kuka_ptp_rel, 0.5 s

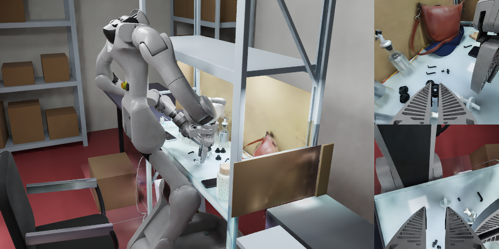R joints -61 -35 -59 -99 -49 27 67, 324 17 65, -4 32 -95, 23 93 30, 46. L joints 114 36 15 -114 3 20 -20, 398 104 87, 59 -48 -66, -74 -64 -20, 15. Camera -409 -1583 893, 35 87 -34, 93 -38 0

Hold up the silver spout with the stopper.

R: PTP_REL {A1 5.54, A2 7.15, A3 -11.45, A4 1.77, A5 -8.32, A6 -4.62, A7 3.57}
R: GRIP(46.3)
L: PTP_REL {A1 1.33, A2 2.15, A3 -1.86, A4 10.35, A5 1.37, A6 -20.07, A7 3.01}
L: GRIP(0.0)
